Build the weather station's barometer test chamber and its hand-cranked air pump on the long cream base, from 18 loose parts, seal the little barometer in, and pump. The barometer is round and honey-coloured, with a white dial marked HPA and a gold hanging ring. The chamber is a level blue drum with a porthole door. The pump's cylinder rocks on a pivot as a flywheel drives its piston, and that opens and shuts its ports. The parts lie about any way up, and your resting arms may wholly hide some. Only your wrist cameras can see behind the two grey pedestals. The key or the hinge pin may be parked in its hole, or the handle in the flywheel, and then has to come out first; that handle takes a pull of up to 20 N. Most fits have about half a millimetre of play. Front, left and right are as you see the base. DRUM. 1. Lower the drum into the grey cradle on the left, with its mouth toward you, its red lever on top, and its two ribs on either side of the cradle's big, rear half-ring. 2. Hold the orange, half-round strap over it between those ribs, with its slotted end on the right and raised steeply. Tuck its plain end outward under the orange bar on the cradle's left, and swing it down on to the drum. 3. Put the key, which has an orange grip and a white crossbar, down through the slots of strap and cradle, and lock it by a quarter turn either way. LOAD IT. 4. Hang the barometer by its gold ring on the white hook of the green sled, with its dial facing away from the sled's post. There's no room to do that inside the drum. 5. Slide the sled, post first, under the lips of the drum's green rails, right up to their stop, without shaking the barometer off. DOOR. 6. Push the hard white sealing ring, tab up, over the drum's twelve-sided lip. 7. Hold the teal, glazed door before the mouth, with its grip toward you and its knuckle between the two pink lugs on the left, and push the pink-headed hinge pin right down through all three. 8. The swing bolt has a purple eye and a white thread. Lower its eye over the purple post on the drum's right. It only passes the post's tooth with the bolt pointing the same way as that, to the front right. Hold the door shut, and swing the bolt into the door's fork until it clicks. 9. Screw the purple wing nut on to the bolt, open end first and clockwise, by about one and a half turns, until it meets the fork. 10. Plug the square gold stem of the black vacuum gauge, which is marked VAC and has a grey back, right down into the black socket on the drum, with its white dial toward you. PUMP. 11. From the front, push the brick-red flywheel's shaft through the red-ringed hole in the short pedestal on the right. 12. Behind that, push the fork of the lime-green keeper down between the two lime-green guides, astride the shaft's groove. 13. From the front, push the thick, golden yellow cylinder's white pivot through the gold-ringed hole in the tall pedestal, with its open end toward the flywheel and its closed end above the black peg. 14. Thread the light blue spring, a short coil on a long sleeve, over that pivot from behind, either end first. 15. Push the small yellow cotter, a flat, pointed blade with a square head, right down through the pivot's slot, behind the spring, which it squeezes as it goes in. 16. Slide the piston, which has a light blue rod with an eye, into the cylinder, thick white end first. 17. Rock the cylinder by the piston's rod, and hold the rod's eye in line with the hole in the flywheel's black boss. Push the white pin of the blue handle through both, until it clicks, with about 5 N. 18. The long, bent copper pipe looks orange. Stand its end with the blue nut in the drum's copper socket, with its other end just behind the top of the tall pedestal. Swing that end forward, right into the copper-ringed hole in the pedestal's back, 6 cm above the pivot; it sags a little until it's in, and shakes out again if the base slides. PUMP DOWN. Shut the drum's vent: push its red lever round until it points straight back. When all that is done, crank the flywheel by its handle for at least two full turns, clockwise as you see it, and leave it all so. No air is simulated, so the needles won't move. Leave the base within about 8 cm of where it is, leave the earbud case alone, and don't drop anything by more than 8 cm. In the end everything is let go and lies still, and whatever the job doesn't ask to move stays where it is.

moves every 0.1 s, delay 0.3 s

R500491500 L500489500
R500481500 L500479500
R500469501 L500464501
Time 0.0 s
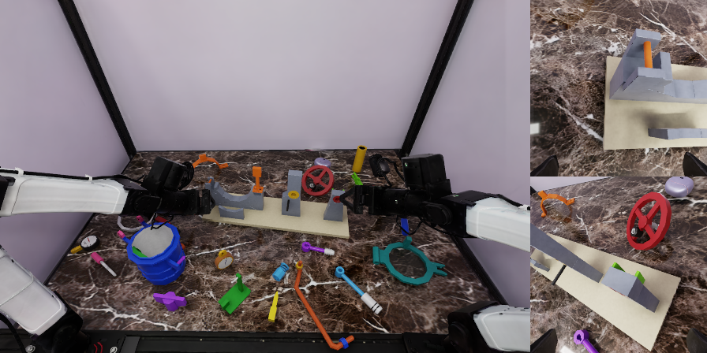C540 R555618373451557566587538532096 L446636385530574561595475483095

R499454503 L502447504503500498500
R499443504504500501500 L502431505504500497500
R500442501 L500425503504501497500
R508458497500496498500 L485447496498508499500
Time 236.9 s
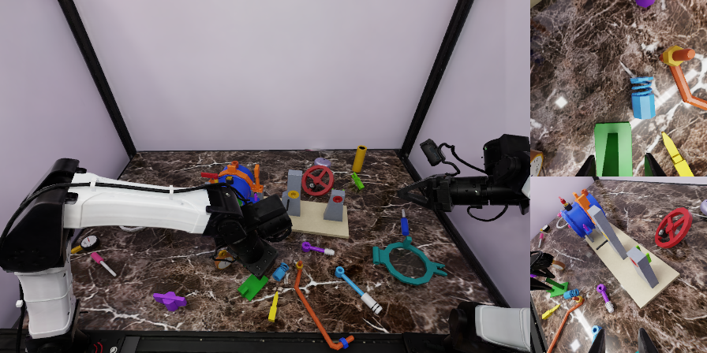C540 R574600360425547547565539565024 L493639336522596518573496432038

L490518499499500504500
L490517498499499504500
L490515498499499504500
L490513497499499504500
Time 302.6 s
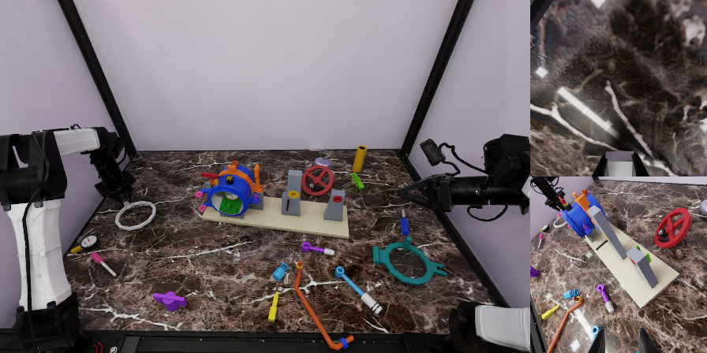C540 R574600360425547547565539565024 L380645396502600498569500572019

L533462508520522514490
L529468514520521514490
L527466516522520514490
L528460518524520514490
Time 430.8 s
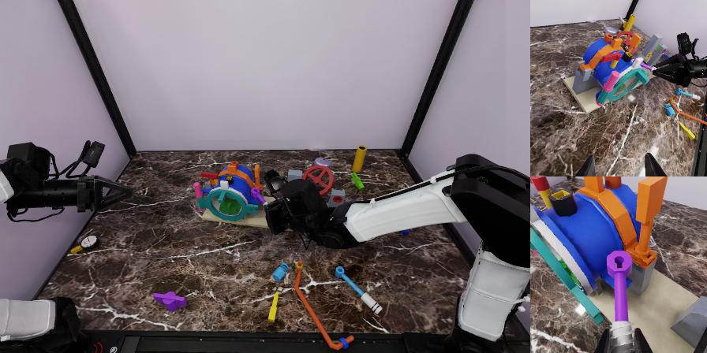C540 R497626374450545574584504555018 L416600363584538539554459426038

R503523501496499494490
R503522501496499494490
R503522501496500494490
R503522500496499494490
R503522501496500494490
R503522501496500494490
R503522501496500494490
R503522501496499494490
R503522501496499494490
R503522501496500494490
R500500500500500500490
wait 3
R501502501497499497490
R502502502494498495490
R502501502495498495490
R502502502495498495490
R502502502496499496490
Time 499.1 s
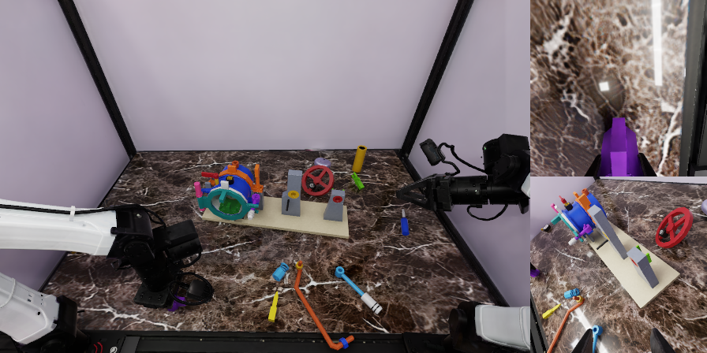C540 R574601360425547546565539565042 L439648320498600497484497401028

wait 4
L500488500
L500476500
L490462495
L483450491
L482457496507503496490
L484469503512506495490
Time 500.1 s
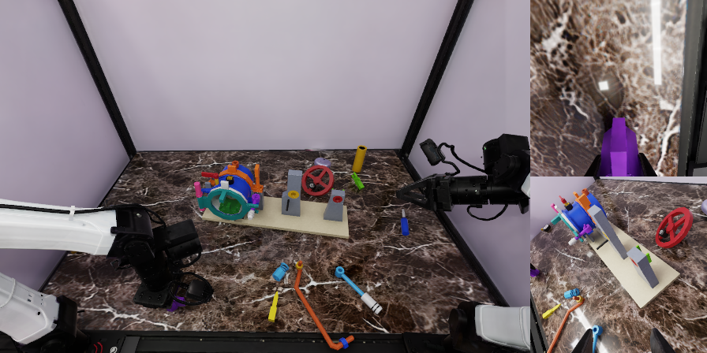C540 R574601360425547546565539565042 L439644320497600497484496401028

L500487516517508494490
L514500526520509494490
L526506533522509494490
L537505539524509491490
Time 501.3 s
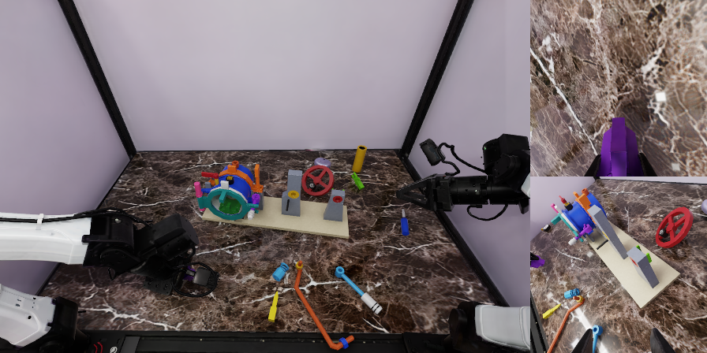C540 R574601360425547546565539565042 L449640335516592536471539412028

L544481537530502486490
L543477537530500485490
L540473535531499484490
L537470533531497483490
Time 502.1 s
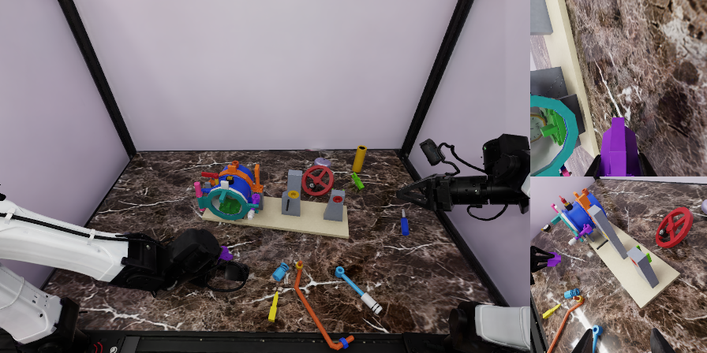C540 R574601360425547546565539565042 L467640350531564570475576440028

L513458517528488479490
L508458515526486478490
L502459512524484477490
L498460509523483477490
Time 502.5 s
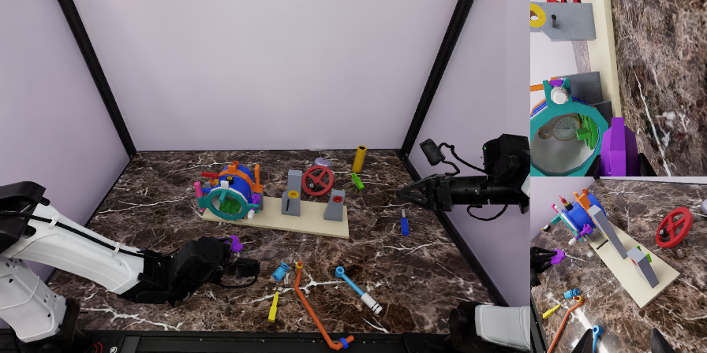C540 R574601360425547546565539565042 L473636354533540585488592462028

L501467507520482477490
L505474506518482476490
L511480507513486479490
L517478508510490481490
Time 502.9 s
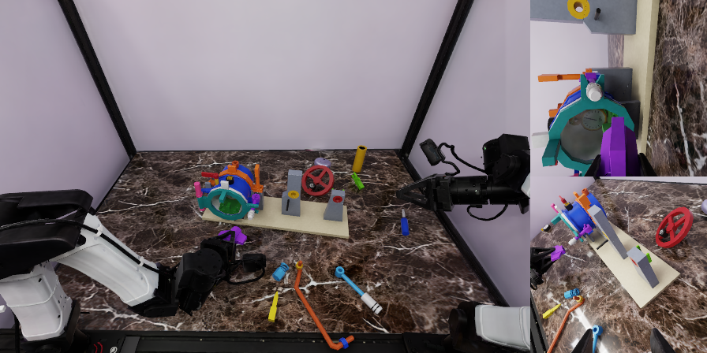C540 R574601360425547546565539565042 L474633356526520594502598479028

L517475508507493483490
L516478506505495485490
L514485504504497489490
L513489503503498491490
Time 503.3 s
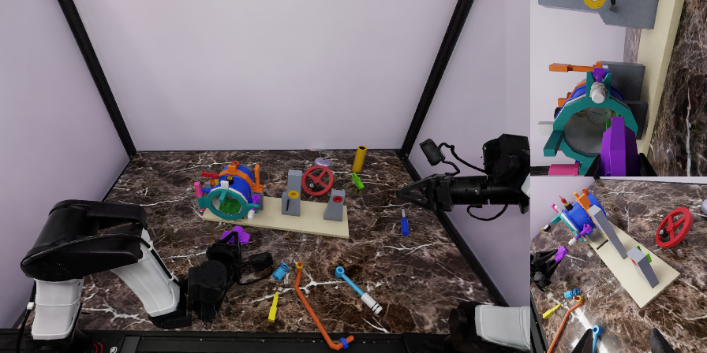C540 R574601360425547546565539565042 L477633358520510598512598487028

L514490503503498492490
L515489503502498492490
L515489503502499492490
L511489502502499492490
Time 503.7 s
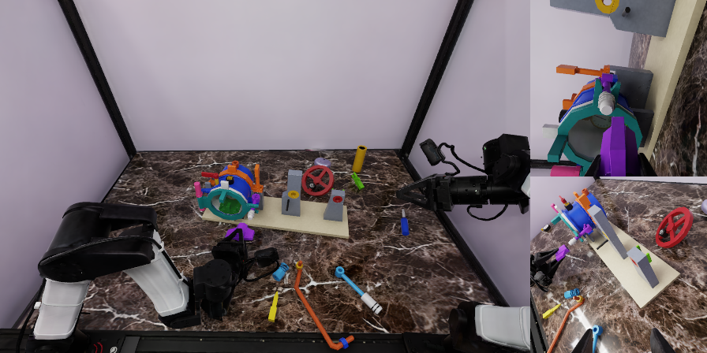C540 R574601360425547546565539565042 L479633358518509598514598489028

L509490501502499493490
L507489501502499493490
L507487501502499493490
L507486501502499492490
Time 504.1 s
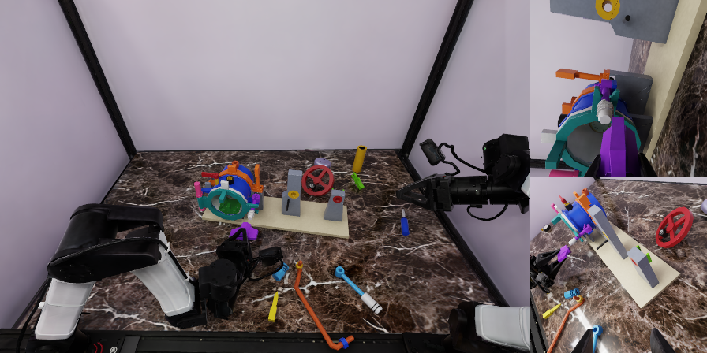C540 R574601360425547546565539565042 L481634359518508598515598489028

L507486501502499492490
L506487501502500493490
L504492500501500496490
L501496500
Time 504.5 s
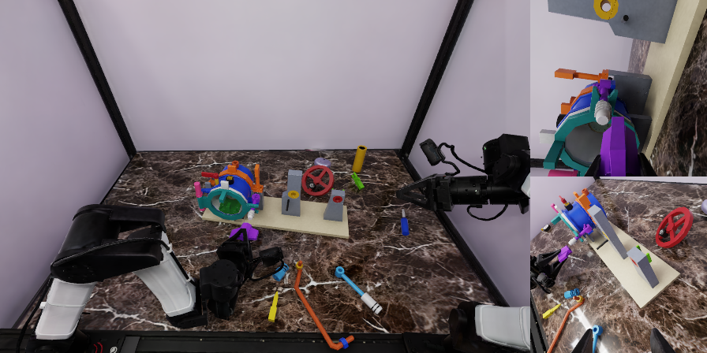C540 R574601360425547546565539565042 L482632359518506598519598490028

hold
hold
hold
L501499503
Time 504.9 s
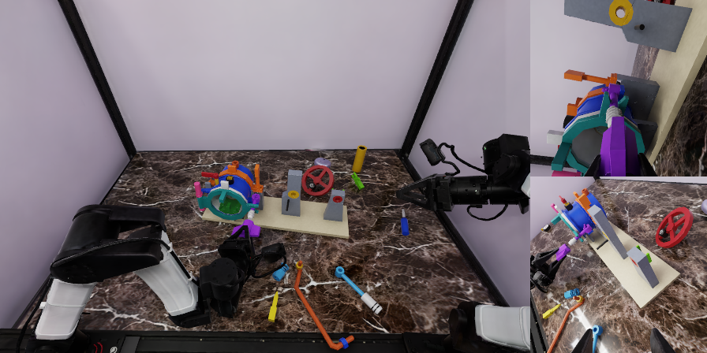C540 R574601360425547546565539565042 L483631359518505598521597491028

L501498506
L501498506
L500498507500500500490
L500498507
L500498507
L500499507
L499499507
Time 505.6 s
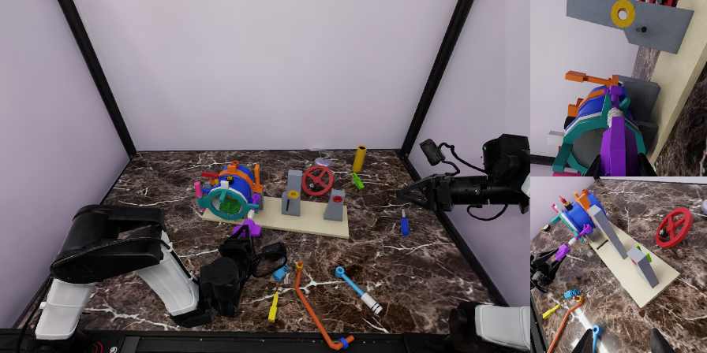C540 R574601360425547546565539565042 L484630359518505598522597491028

L499500507
L499500507
L499500507
L499500505
L500500503
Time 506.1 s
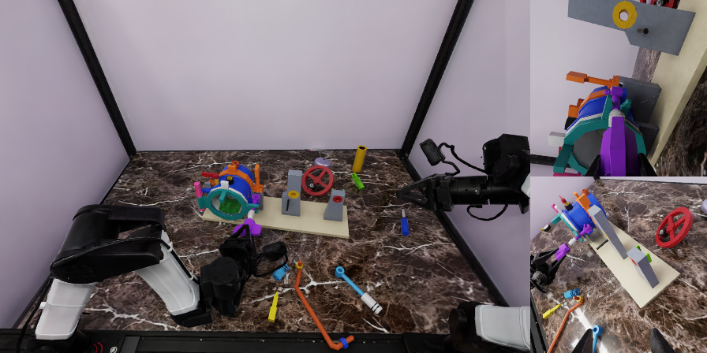C540 R574601360425547546565539565042 L484630360517505598523597491028

hold
hold
hold
L500498500
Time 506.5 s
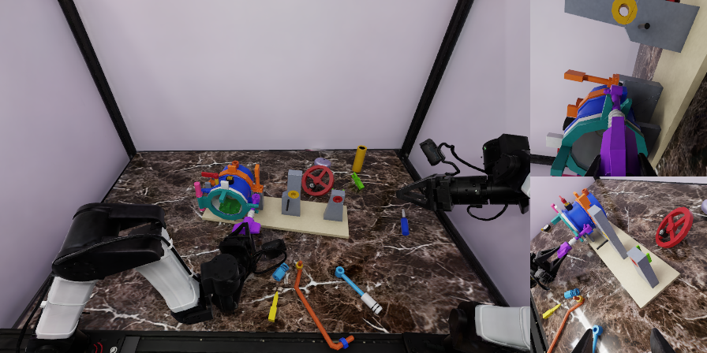C540 R574601360425547546565539565042 L483630361518505598521597491028

L499498500
L499498500
L499497500
L499497500
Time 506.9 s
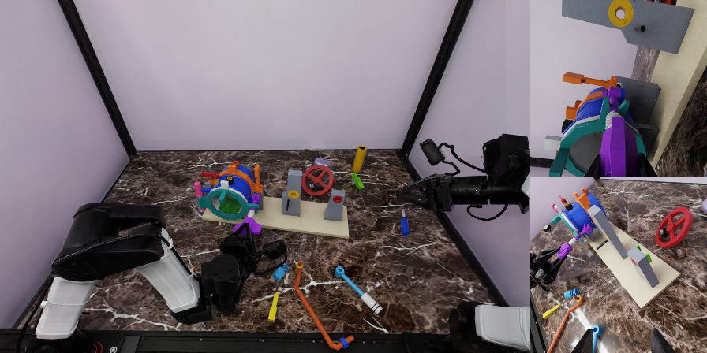C540 R574601360425547546565539565042 L484631361518506598521597491028

L499498500
hold
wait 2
L499500501
L500500503500499499490
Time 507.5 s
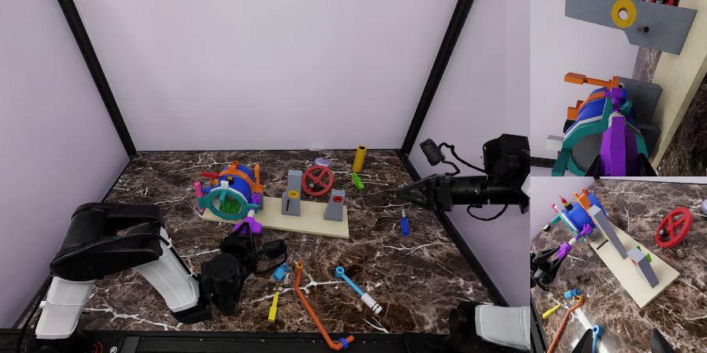C540 R574601360425547546565539565042 L483630361518505598521597491028

L500500503
hold
hold
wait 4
L500502499
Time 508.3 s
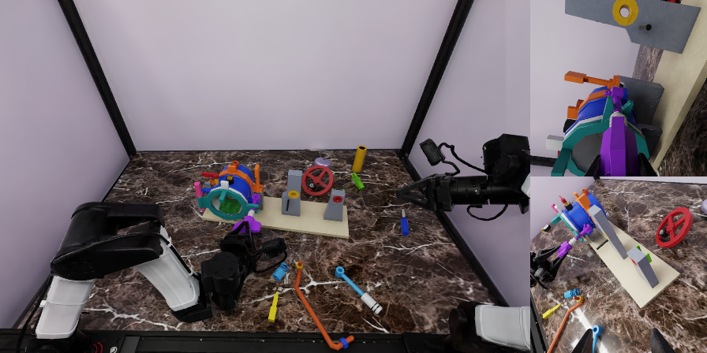C540 R574601360425547546565539565042 L484630362517505598522597491028

L500502499
L500502499
L500502499
L500502499
L500502499
L502503498
L503503497500501500490
L503503497
L502503498
L501504498
L501504498
L501503498
L500503499
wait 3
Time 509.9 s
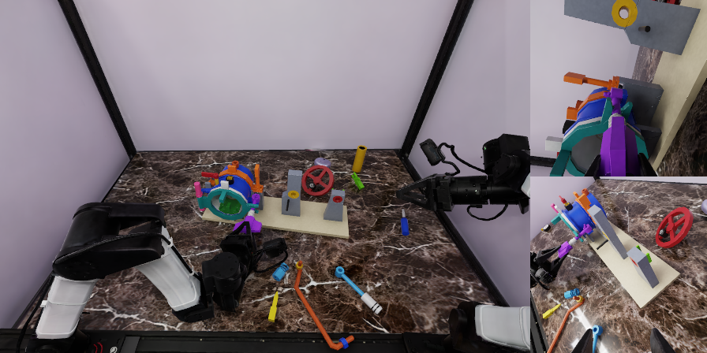C540 R574601360425547546565539565042 L484630362517505598522597491028

L501499500
L500498500
hold
hold
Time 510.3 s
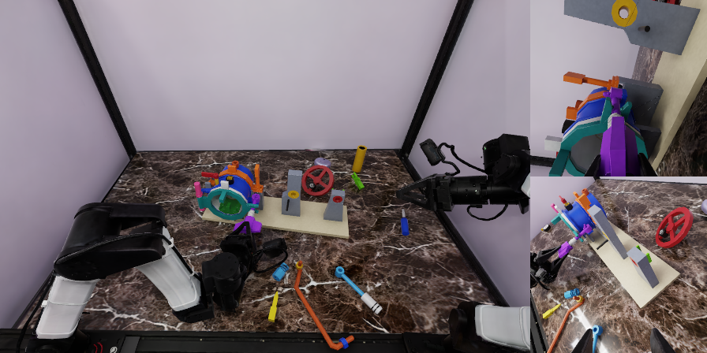C540 R574601360425547546565539565042 L484630362517505598522597491028

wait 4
L500499502
L499499504
L499499504
L499499503
L500499502
L500499502
L500499502
L500499502
L500499502
L500499502
hold
L499499502
L499499501
hold
hold
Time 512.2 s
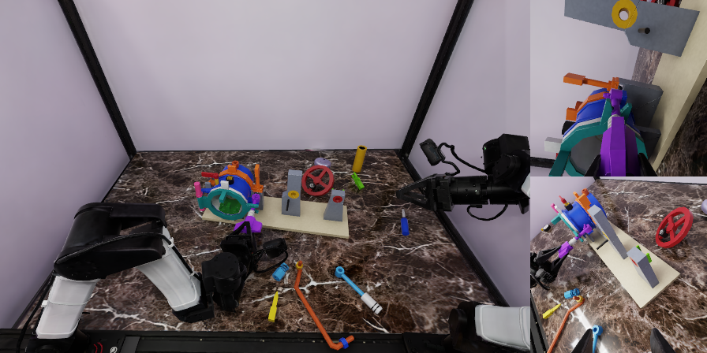C540 R574601360425547546565539565042 L484630362518505598522597491028

hold
L500499501
L500499502
L500499502
L500498502
L501498501
L501498500
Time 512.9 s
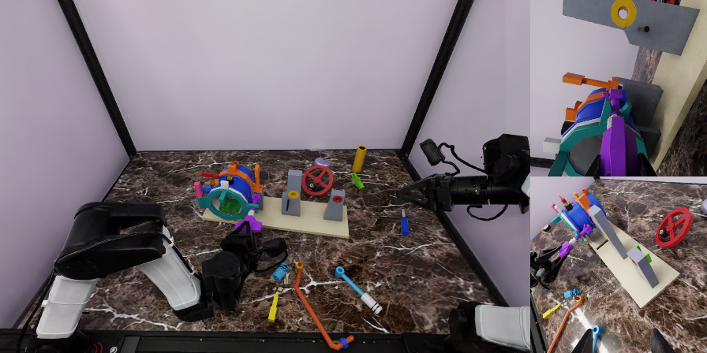C540 R574601360425547546565539565042 L484630363518505598522597491028

L501498500
L501498500
L501498500
L501497500
L501497500
L501498500
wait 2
L500501503
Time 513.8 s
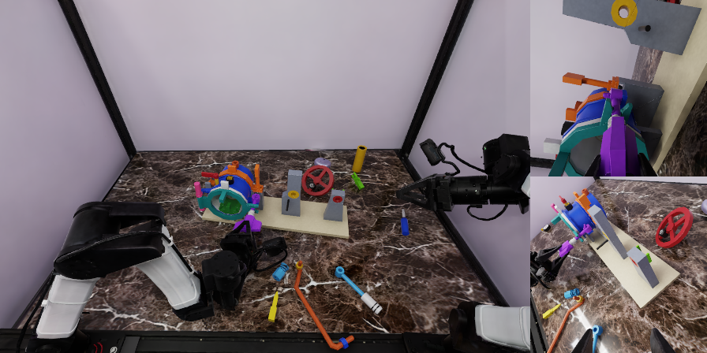C540 R574601360425547546565539565042 L484630363518505598522597491028

L501500505
L501501505
L500501503
L500502501
L500503500
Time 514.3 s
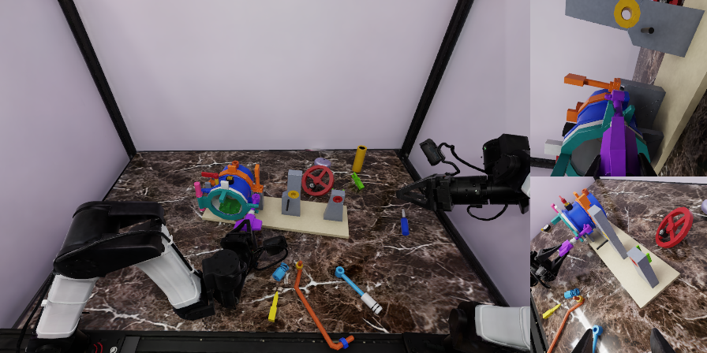C540 R574601360425547546565539565042 L484629364518505598523597491028

L500503500
L500502500
L500502500
L500502500
L499502500
L499502500
L499502500
L499502500
L499502500
L499502497
L499502494
L498502493
L498503490
L497503488
L497503489
L497503490
L496503492
L495503493
L495503493
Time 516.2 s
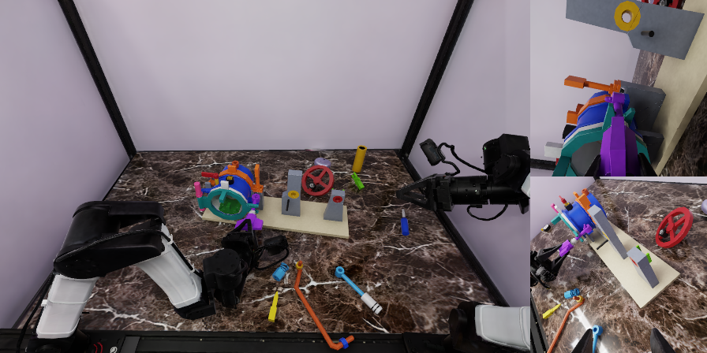C540 R574601360425547546565539565042 L485629363519505598523597491028

L495503493
L496503494
L497501496
L498500499
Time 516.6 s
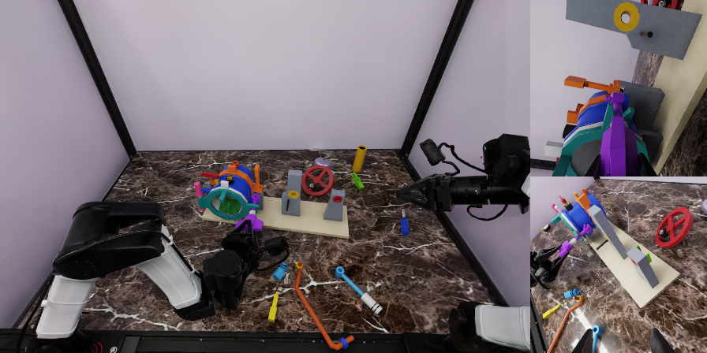C540 R574601360425547546565539565042 L485630362518505598522597491028

hold
hold
hold
hold
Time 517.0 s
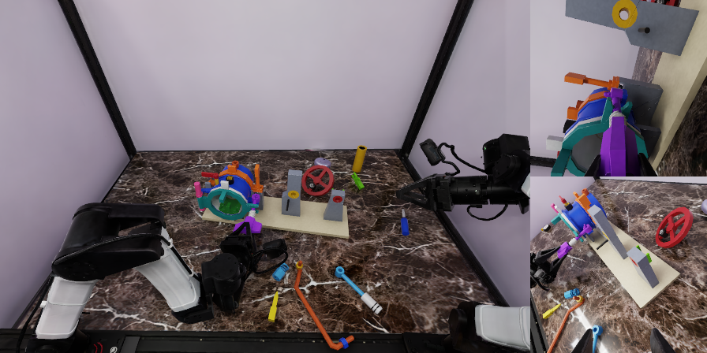C540 R574601360425547546565539565042 L484630361517505598522597491028

hold
L499501502
L498501504500499501490
L498501504
L499501504
L499501503
L500501502
L500501502
L499501503
L499501502
L500500501
L500500503
L501501504
L501500504
L501500503
L501501503
L501501503
L501500503
L501500503
L501500503
L501500502
L502500501
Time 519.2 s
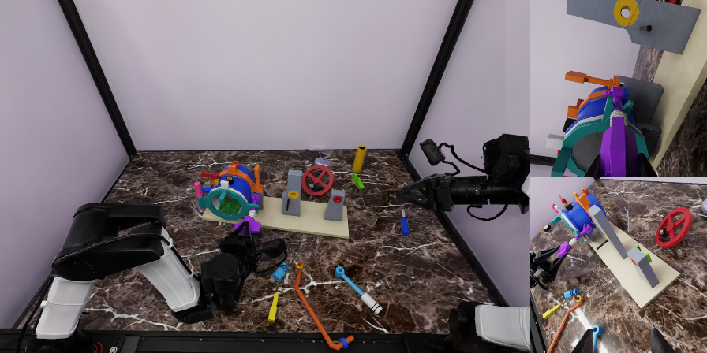C540 R574601360425547546565539565042 L483630362517505598523597491028

L502500500
L502501500
hold
hold
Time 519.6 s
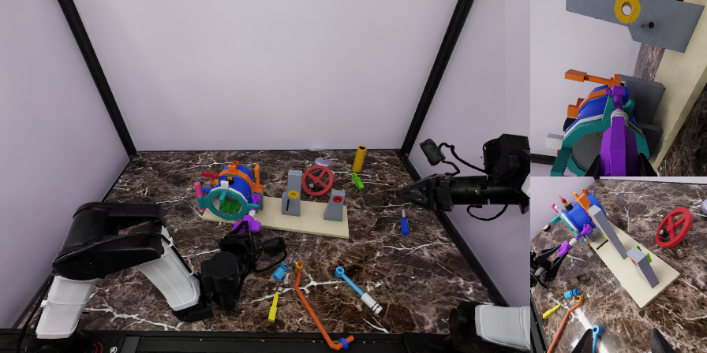C540 R574601360425547546565539565042 L483630362516505599523597492028

L501500501
L501500502
L501500502
hold
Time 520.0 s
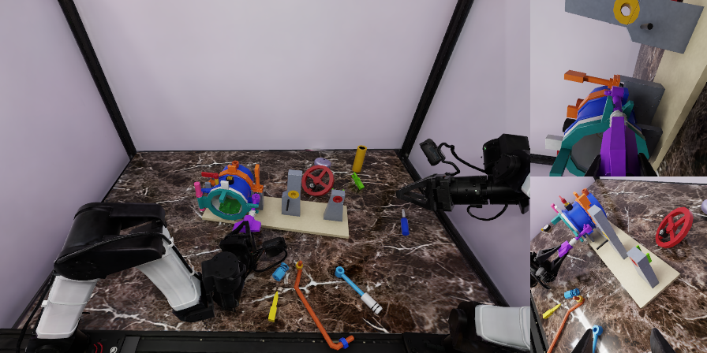C540 R574601360425547546565539565042 L483630362516505599523597492028

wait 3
L501501502
L501500505
L501500504
L501500503
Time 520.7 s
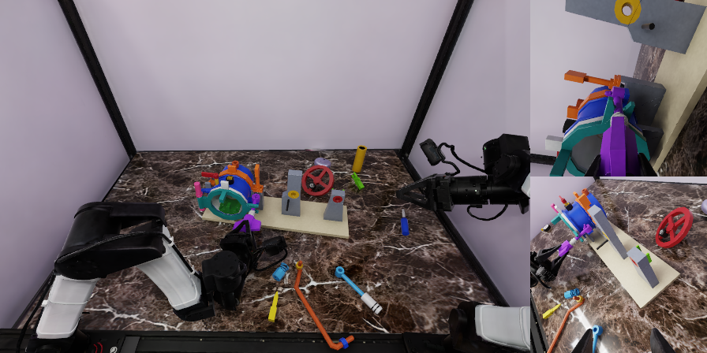C540 R574601360425547546565539565042 L483630363516505599523597492028

hold
hold
hold
hold
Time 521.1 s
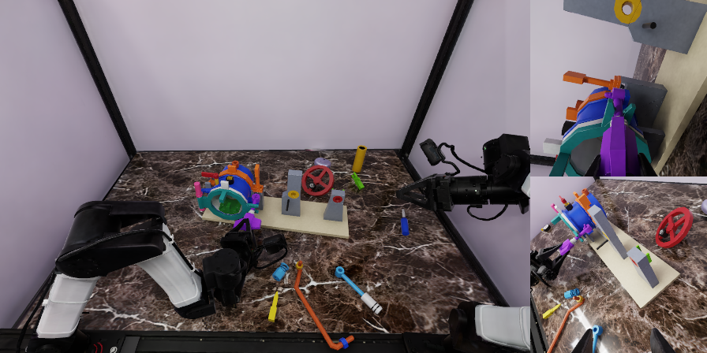C540 R574601360425547546565539565042 L484630364516505599522597492028

L502501502
L504501505500502501490
L504501508
L503501509
L502500509
L501500509500500500490
L500500506
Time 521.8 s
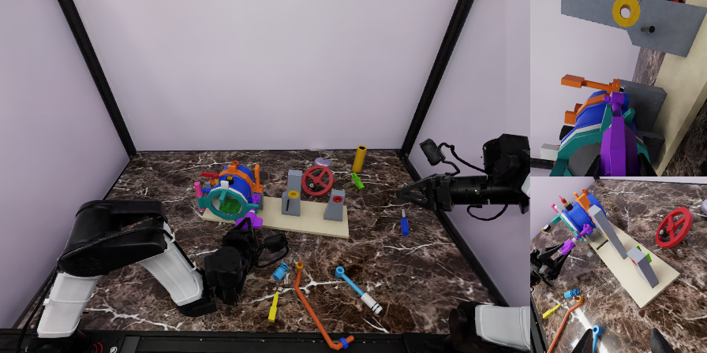C540 R574601360425547546565539565042 L484630366517505598522597491028

L500500506
L499500507
L499500507
L499500507
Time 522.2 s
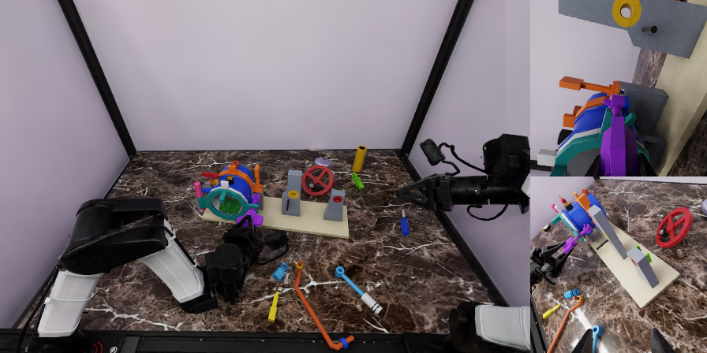C540 R574601360425547546565539565042 L485630367518505598522597491028

L499499507
L500500507
L499500507
L499500507
L500500507
L499499507
L499500507
L500500507
L500499507
L500499507
L500500507
L499500507500499500490
L498500508
L498500508503499516490
L498500508506499533490
L498500508508499547490
L498500508509499555490
L498500508507499542490
L498500508504499527490
L498500508502499514490
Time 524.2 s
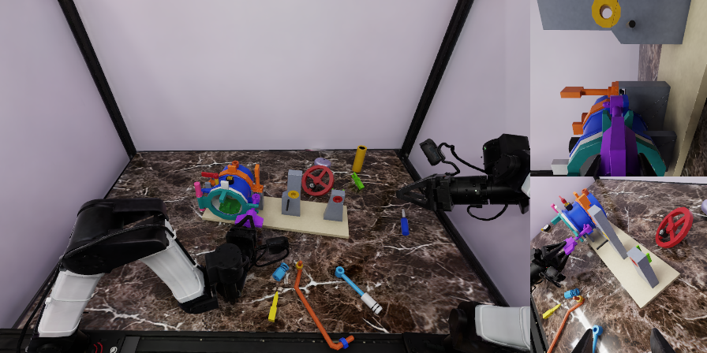C540 R574601360425547546565539565042 L485630367516504599483599499028

L498500508501499507490
L498500508501499504490
L498500508
L498500507
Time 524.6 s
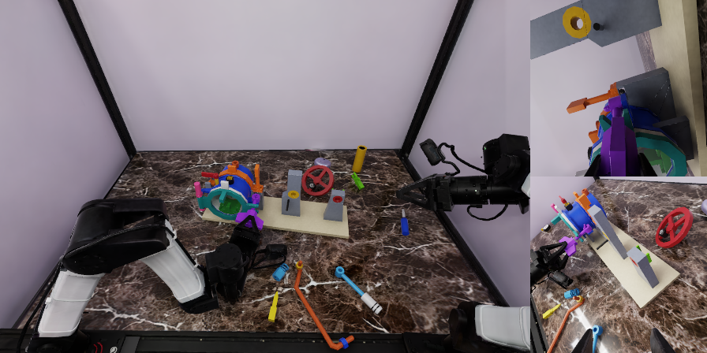C540 R574601360425547546565539565042 L485630367516504599467594502028

L498500507
L498500507
L498500507
L498500507
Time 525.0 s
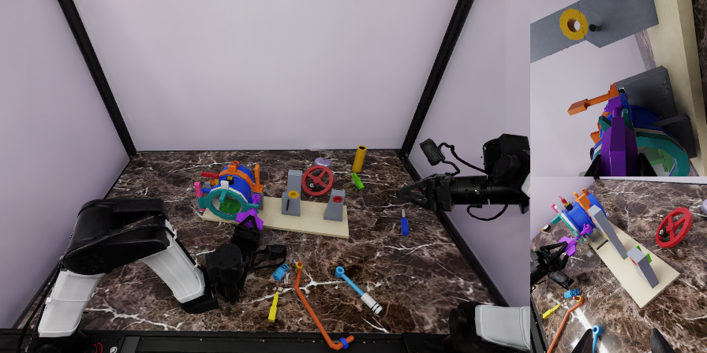C540 R574601360425547546565539565042 L485630367516504599465594502028

L498500507
L498500507
L497500505500499500506
L497499502
L497500502500499500540
L497500503500499500540
L497500502500499500540
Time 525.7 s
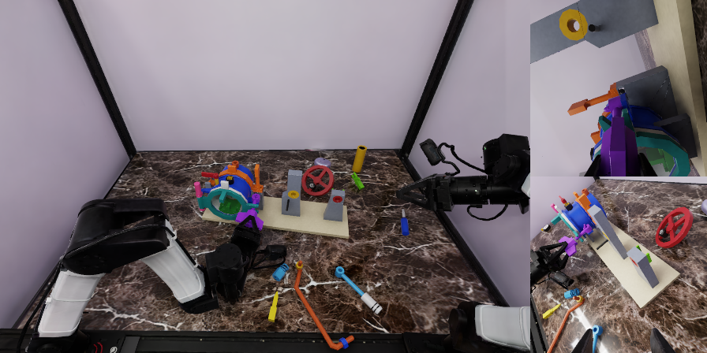C540 R574601360425547546565539565042 L485630367516504599465594502028

L500500498500500499524
L501500496500501499519
L501500496500501499507
L501500496
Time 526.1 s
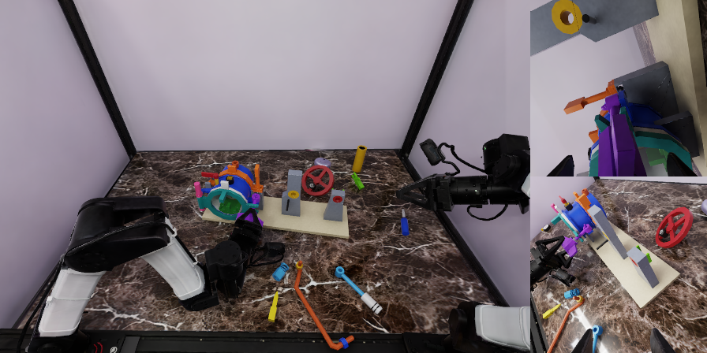C540 R574601360425547546565539565042 L484629369514504599464593502082

L501500496
L501500496
L500500499
L500500502
L500500502497500477500
L500500501493500455500
L501500500490500435500
L501499500489500424500
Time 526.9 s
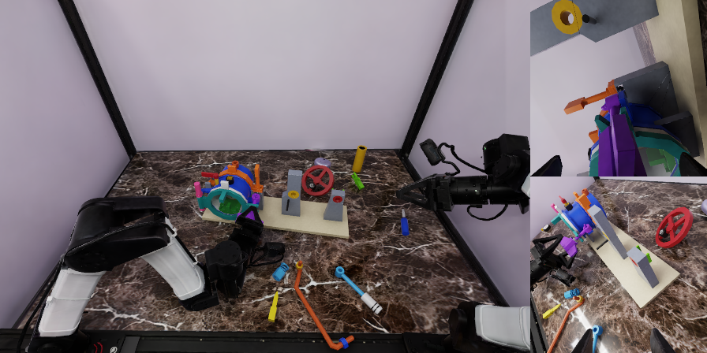C540 R574601360425547546565539565042 L484630369515504599471596501090

L500499500488499419500
L500499500488499416500
L500499500487499414500
L500499500487499414500
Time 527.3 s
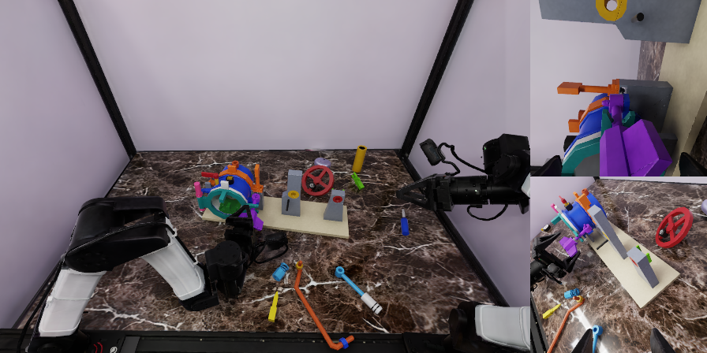C540 R574601360425547546565539565042 L484630369516504599525597492090

L500499500487499413500
L500499500487499414500
L500499500487499414500
L500499500487499414500
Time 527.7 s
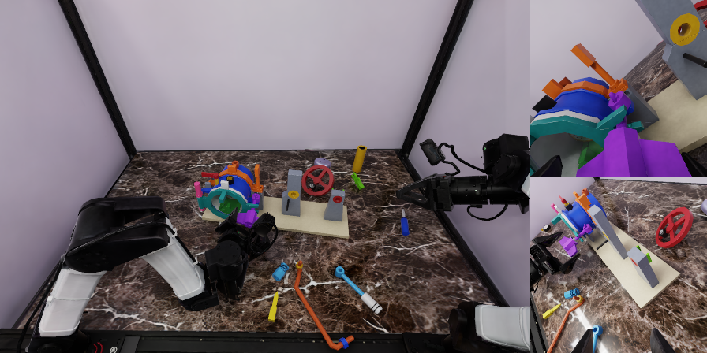C540 R574601360425547546565539565042 L484630369518504598589542482090

L500499500487499414500
L500499500487499414500
L500499500487499414500
L500499500487499414500
